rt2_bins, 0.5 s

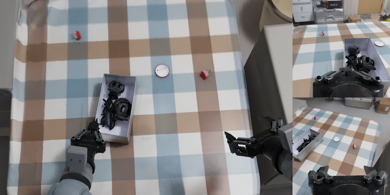R 410 -255 233, 62 26 -74, 38 -93 0, 89. L 501 107 57, 83 -14 -54, -17 -98 0, 2. Camera 110 -14 1171, 38 -2 -93, -5 -100 0

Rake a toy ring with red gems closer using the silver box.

0 128 128 128 128 128 128 27 126 128 155 128 128 128 255
